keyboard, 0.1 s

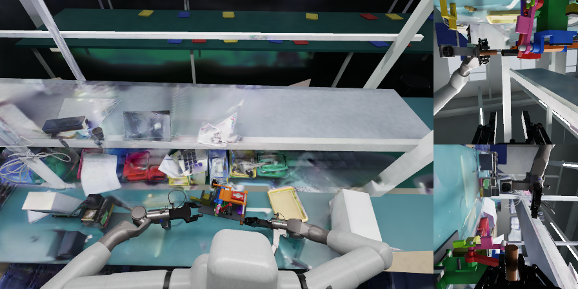R 134 1010 344, -99 0 15, -1 -100 -1, 17. L -73 920 357, 96 20 20, -21 0 98, 37. Camera 1192, 1 77 63, 100 -1 0

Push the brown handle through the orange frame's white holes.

R> r1 w1 x17
